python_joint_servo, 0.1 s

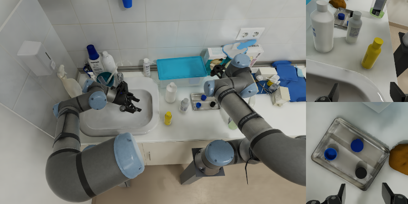R joints -84 -73 -131 -60 89 -29, 376 -404 161, 12 0 -99, 56 -83 7, 57. L joints -67 -67 -139 -91 45 110, 299 81 169, -2 -78 -63, -96 -15 22, 77. Camera -195 12 1015, 52 -1 -85, -4 -100 -1
right.servo_j([-1.468, -1.268, -2.287, -1.040, 1.557, -0.504])
right.gripper.move(0.057)
left.servo_j([-1.169, -1.178, -2.432, -1.586, 0.786, 1.912])
left.gripper.move(0.077)

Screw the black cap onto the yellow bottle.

right.servo_j([-1.477, -1.306, -2.298, -1.016, 1.558, -0.548])
right.gripper.move(0.047)
left.servo_j([-1.200, -1.240, -2.468, -1.538, 0.740, 1.995])
left.gripper.move(0.068)
